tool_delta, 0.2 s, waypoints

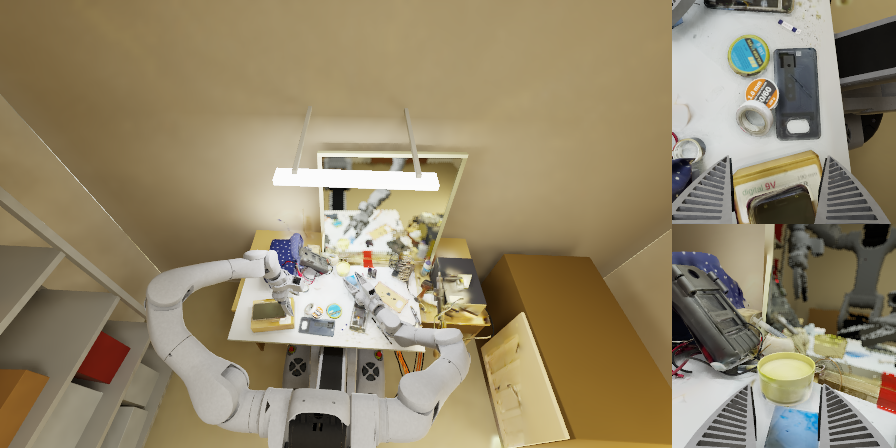R 61 1273 743, -49 26 83, 86 0 51, 64. L -193 1169 552, 19 98 -3, -16 0 -99, 87. Camera 1313, -1 76 65, 100 1 0

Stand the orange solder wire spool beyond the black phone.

R500501500500499500499 L499501497501501501501
